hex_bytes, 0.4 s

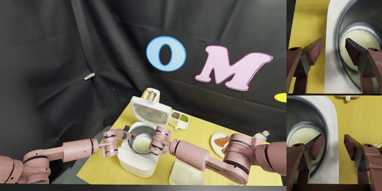R 110 816 376, 18 87 46, 93 1 -37, 44. L -89 836 456, 18 87 46, 93 0 -37, 47. Base. Camera 975, 0 71 70, 100 0 0

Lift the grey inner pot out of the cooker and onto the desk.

7CF7FC85F8038037F98307F97F481480180580F76E800800800
